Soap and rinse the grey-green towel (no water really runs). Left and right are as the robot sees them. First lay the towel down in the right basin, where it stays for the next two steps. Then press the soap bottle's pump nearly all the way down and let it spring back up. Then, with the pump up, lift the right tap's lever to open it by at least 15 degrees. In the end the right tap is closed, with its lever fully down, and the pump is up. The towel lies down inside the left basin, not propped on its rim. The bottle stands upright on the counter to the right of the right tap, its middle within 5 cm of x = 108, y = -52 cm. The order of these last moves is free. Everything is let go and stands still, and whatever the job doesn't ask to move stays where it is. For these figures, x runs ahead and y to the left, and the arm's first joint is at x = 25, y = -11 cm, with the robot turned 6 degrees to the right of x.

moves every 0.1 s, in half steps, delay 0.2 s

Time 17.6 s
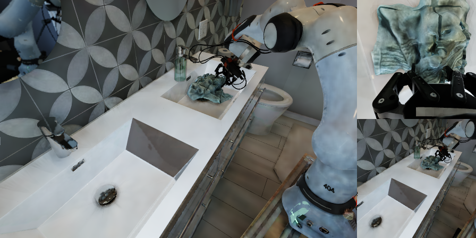C541 R565646507454587516435455562065e592535391

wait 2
R515464494
R532428488
R538392478504496498500
R542368463503492496500
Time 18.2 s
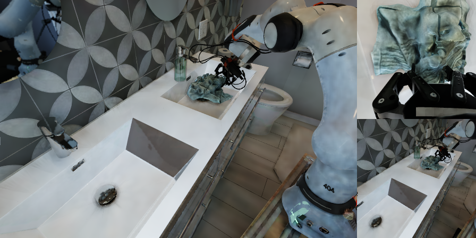C541 R565645507453587516436454561065e593534390

R519360436509480491492
R495362415516470487492
R469374399523462484487
R452386390527456482493
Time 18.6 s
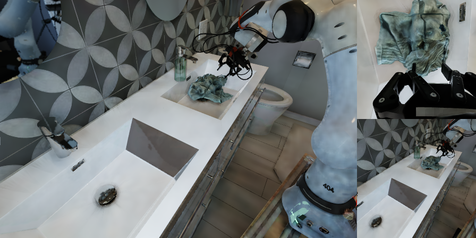C541 R568631508453587518434453558062e595527387

R451394390530454480488
R452400392532454479494
R456402397532456479488
R457402398533456481493
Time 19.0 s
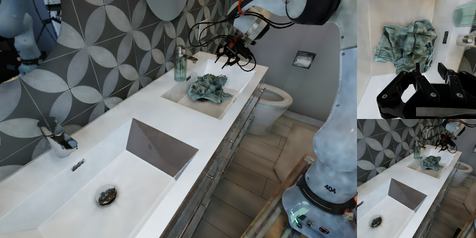C541 R559610497456588519420452535045e593512373

R457406407533454481487
R456410415533454481492
R455416429533454481488
R451424440536454482494
